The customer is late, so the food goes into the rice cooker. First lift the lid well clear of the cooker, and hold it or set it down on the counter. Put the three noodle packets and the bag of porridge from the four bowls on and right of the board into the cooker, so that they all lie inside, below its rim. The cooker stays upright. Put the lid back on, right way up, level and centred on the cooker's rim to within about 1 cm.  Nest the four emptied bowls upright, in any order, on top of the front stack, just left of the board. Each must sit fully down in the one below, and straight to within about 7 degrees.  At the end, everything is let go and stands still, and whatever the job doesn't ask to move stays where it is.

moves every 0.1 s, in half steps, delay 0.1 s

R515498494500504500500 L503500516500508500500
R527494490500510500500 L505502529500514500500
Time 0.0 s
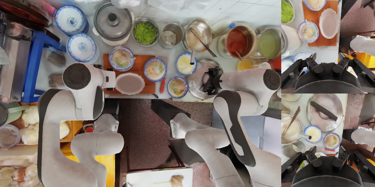C600 R623669250499600498500498400085e624583133 L475670252501600498498498400085e471583136

R553488480500518500500 L510504556500528500500
R576484471501526498500 L515508579500538500500
R590478461501530498500 L517512597497544501500
R594476456501532496500 L516514605496546501500
R592476454501532496500 L513516608495548502500
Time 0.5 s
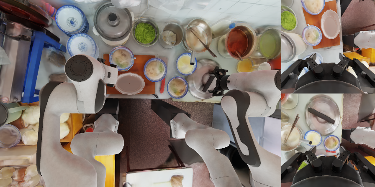C600 R635667248498600498488498401085e622584131 L478670262502600500478501402085e470580145

R590478453501532496500 L510516611495548502500
R590480453501532496500 L510516611497548503500
R588480452501534496500 L510516611497548503500
R588480454501534496500 L513516610497548503500
R588478454499534497500 L513516610497548503500
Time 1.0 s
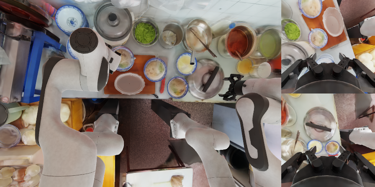C600 R651663241498600500469499405085e619587127 L481670280502600500452501412085e470576164

R588478454499532497500 L512516612497548503500
R587478456499532497500 L512516612497550503500
R587478456499532497500 L512516612499550504500
R587480456499534497500 L512516612499548502500
R582480459499532497500 L513516610499548502500
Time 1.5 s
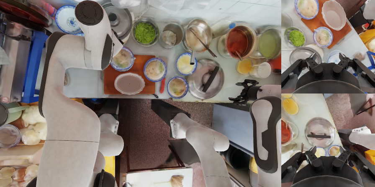C600 R667660235499600501452500412085e615587127 L484671297501600500428500430085e472577181

R579482462497530497500 L514516611497548501500
R554490472496522499500 L516516612497548501500
R532496481494514498500 L519516610497548501500
R515500488494508498500 L520516608496548501500
R507500492494506498500 L519516604494546500500
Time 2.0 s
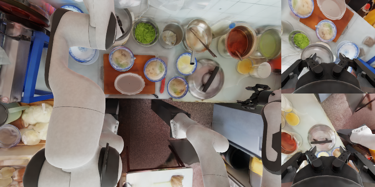C600 R676657232499600502443501418085e614587128 L486672315499600502411501454085e475580197

R505500491494504498500 L516514575494534500500
R505500491494504498500 L516514569492530499500
R505500493 L517512561492528497500
R504500495 L516510556492528497500
L515508548494524498500
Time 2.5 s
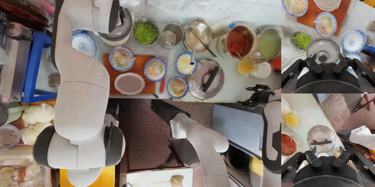C600 R677658231500600500441500419085e614586128 L488673328499600502404500472085e477585208

L513510543494520498500
L511510536494516498500
L508510530492514497500
L507510528492514497500
L506510525494514498500
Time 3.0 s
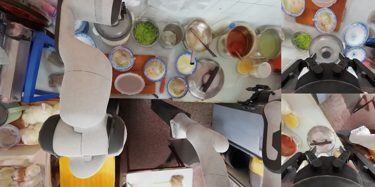C600 R677658230500600499441499419085e614586129 L490673334498600502402499481085e478588214

L506510525495512496500
L505510523495512496500
L503510516492510497500
L503508510492506497500
L504508508493504495500
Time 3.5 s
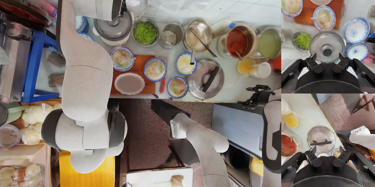C600 R677658230500600499441499419085e614586129 L490673337498600502401499487085e479590217

L502508505495504496500
L503508503495504496500
L504508501495502496500
L503508503
L501506503
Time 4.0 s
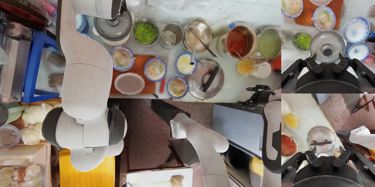C600 R677658230500600499441499419085e614586129 L491674337500600501401500488085e479591218

L501504503
hold
hold
hold
hold
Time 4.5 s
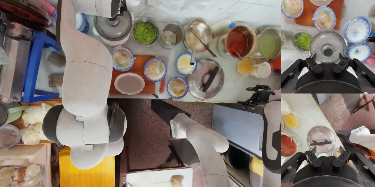C600 R677658230500600499441499419085e614586129 L491675338500600500401500488085e478592219

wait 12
L497510501499500502487
L497522503499500502487
L495538509499500502490
L493554514
L494558517
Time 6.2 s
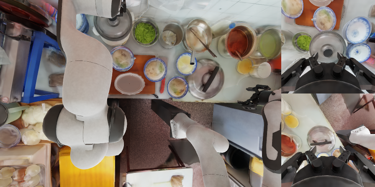C600 R677658230500600499441499419085e614586129 L491677337500600498401500488072e479592220

L495556520
L496546518
L497536516
L497526516
L497520516
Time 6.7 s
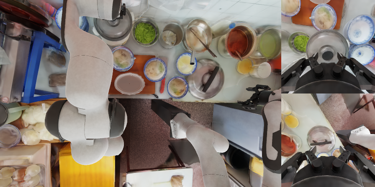C600 R677658230500600499441499419085e614586129 L490684337500600497401499488072e479594222

L497516514
L497516514
L497514514
L497514514
L497512514506502500460
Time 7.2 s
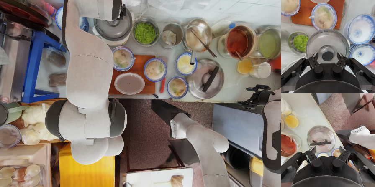C600 R677658230500600499441499419085e614586129 L490685337500600497401500488072e479594222

L497512514506502500460
L496512511504502501460
L497508508502502501460
L498504506502502501460
L499500504500500500460
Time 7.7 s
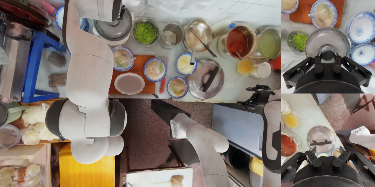C600 R677658230500600499441499419085e614586129 L490686339500600499401500488040e479595223

L499498502500500500460
L499496502500500500461
L499494502500500500462
L501494503500500500462
L501494503500500500462
L499494502
L501494503
L499494502
L502496501
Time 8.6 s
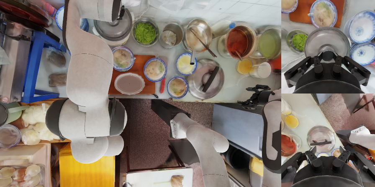C600 R677658230500600499441499419085e614586129 L490687339500600500401500488038e479595223

L501480498
L499464496
L490452473
L482442449
L470452422
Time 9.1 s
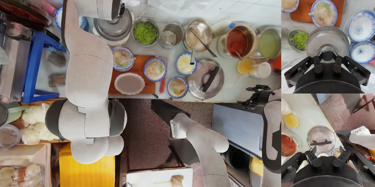C600 R677658230500600499441499419085e614586129 L489682340500600501401500488038e478593221

L463468398
L458484382
L457494375
L456500377
L455502381
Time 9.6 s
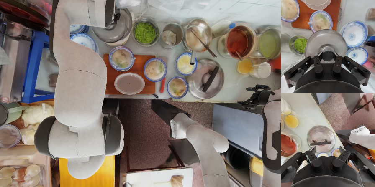C600 R677658230500600499441499419085e614586129 L483678326501600498401500488038e476586210

L454504382
L451506384
L449508385504498501490
L446510388504496501490
L445512390504494501490
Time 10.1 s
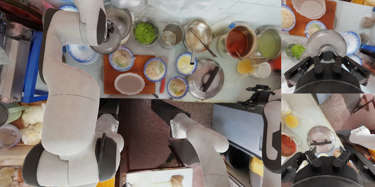C600 R677658230500600499441499419085e614586129 L475678310500600498401500487038e473580197

L445514390504492501490
L446516392504492501490
L446516394504492501490
L446518394504492499490
L445518396504492499490
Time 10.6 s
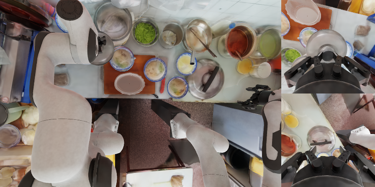C600 R677658230500600499441499419085e614586129 L465681295499600498402499482038e471577184

L445518396504492499490
L447520397504492499490
L449520398504494499490
L451520398504494499490
L450520400504494499490
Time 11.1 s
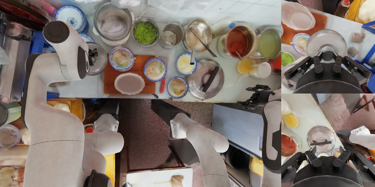C600 R677658230500600499441499419085e614586129 L454684280499600498403499477038e469576172

L452520401504492499490
L452520401504492499490
L454522401505492498490
L454522401505494498490
L456522402505494498490
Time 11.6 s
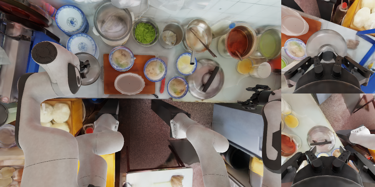C600 R677658230500600499441499419085e614586129 L444687266499600497404498472038e469576160

L457528405507494498490
L460532408507492498490
L467550417507494498490
L475566426505496498490
L487584445
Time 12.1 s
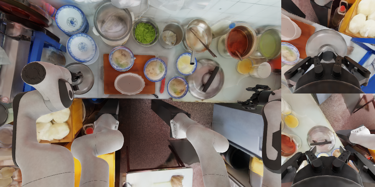C600 R677658230500600499441499419085e614586129 L434692252499600498405499468038e470578152

L497596459
L504602472
L505608480
L503612484
L503612486
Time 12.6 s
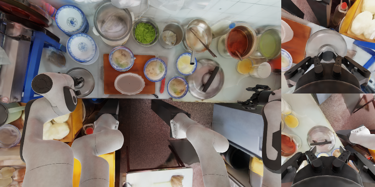C600 R677658230500600499441499419085e614586129 L433707248499600500405500468038e468577158

L504586489
L506578489
L507568492
L509564493
L511556491
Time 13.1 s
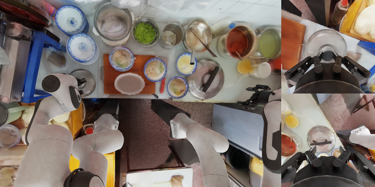C600 R677658230500600499441499419085e614586129 L432720247498600500405498469038e465576171

L512552489
L512544489
L510540489
L510536489
L510534489
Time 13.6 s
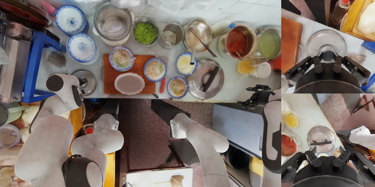C600 R677658230500600499441499419085e614586129 L432726247499600499405499469038e463577180

L510532489
L510530489
L508524490
L508518490
L506514489
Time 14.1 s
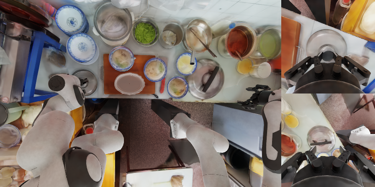C600 R677658230500600499441499419085e614586129 L433730247499600499405499469038e463577184

L506510489
L507510492
L507508492
L508508490
L508508490
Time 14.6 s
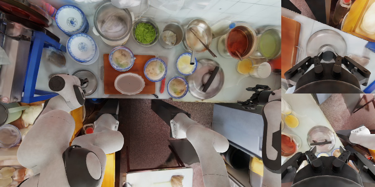C600 R677658230500600499441499419085e614586129 L433730247500600499405500468038e463577185

L505504491
L504502495
hold
hold
hold
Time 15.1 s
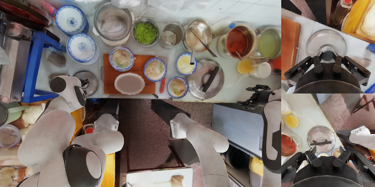C600 R677658230500600499441499419085e614586129 L433731246500600500405500468038e463577185

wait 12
L499498502500500500530
L501498503500500500530
L499482502500500500530
L500466500500500500523
L503428499497500501515
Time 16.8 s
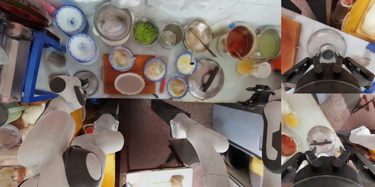C600 R677658230500600499441499419085e614586129 L433729247500600501405500469061e463577181

L503394492496498501507
L515372501
L527362507
L545388516499506502500
L556418522497514503500
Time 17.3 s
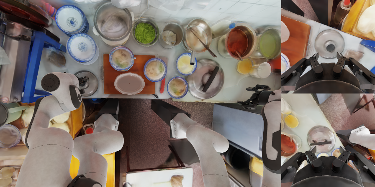C600 R677658230500600499441499419085e614586129 L438710251502600502405502470068e465576163

L567454525494520504505
L576480533492520504505
L580496538490518503506
L580504543490518503500
L577510546490516503500
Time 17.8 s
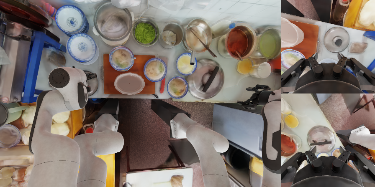C600 R677658230500600499441499419085e614586129 L452702258501600504401501486076e467577157

L576514550490516503500
L575516552489516502500
L577518554490516503500
L576520556490516503506
L575522558490518503506
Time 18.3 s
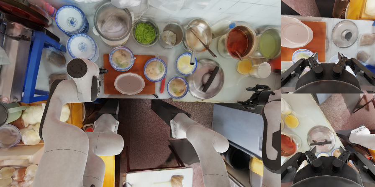C600 R677658230500600499441499419085e614586129 L468702267501600504400501499078e467576165

L575526560492518504506
L576530560492520504500
L576536560492520504500
L576540562492520504500
L575546564495520502500
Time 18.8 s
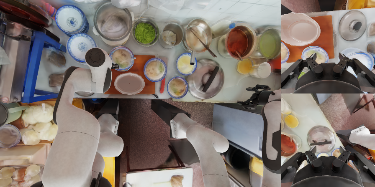C600 R677658230500600499441499419085e614586129 L483703276501600502401500512084e470576176

L573550564495520502500
L551546549495516502500
L546546545495514502500
L539544541495512502500
L539542539496512501500
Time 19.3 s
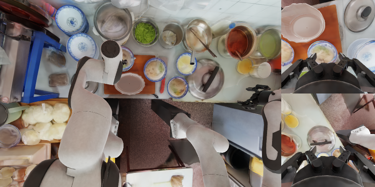C600 R677658230500600499441499419085e614586129 L494707283500600502403500523084e475577187

L533538533496510501500
L530538529497508501500
L523536525497506501500
L522534522497504501500
L519534519496504501500
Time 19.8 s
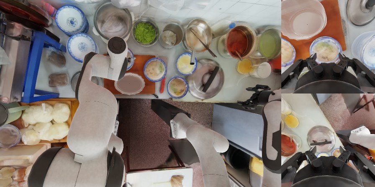C600 R677658230500600499441499419085e614586129 L499710287500600501404500528084e477579192

L519532519496504501500
L519532519497504501500
L519532519497504501500
L514530515
L508528513
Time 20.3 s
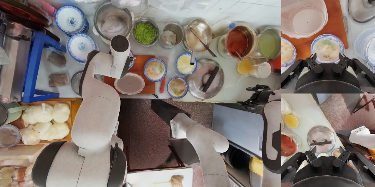C600 R677658230500600499441499419085e614586129 L502711289500600501405500531084e479580195

L505526510
L503524510
L504524508
L504522508
L502520507
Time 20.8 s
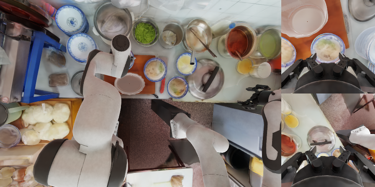C600 R677658230500600499441499419085e614586129 L502713289500600501405500531084e479580197

L502516505
L501508504
hold
hold
L498494499
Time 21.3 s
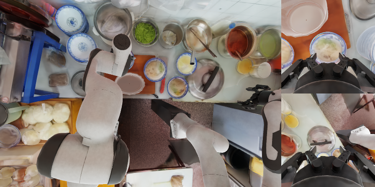C600 R677658230500600499441499419085e614586129 L503715290500600500405500531084e480581200

L497496497
L497496497
L497496497
L498496495
L498496495
L498496495
L498496495
L499496496
L499498496
L500498494
L498500493
L498500495
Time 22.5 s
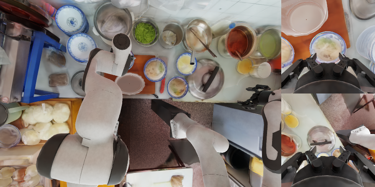C600 R677658230500600499441499419085e614586129 L503714291500600500405500531084e480581199

L498500495
hold
hold
hold
hold
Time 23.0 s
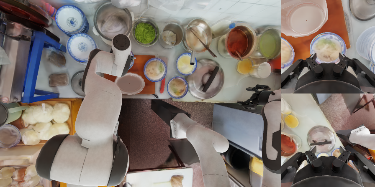C600 R677658230500600499441499419085e614586129 L502714290500600500405500531084e480581199

hold
L500510500
L500520500
L501542503
L501560504
L501556509
L502562511
L504558514
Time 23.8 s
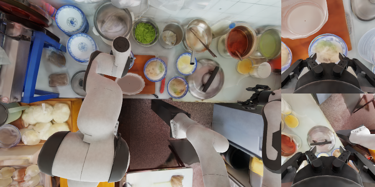C600 R677658230500600499441499419085e614586129 L502720288500600499405500531084e481582202

L504556514
L504550514
L504544514
L504540514
L503536516
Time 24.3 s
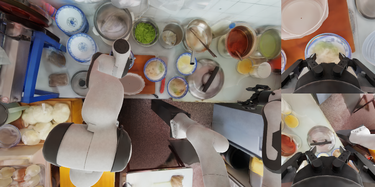C600 R677658230500600499441499419085e614586129 L502727288499600499405500531084e482584206

L503536516
L503536516
L503534516
L503528516
L505522517
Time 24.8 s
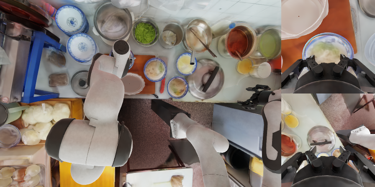C600 R677658230500600499441499419085e614586129 L502730288499600499405500530084e483586209

L505518517
L505516517
L504514514
L502512513
L503508510
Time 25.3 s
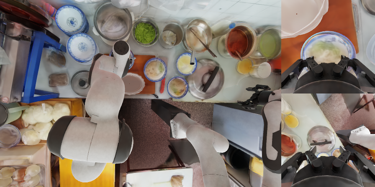C600 R677658230500600499441499419085e614586129 L502732289500600500405500531084e483587210

L502502507
hold
hold
hold
L499498496
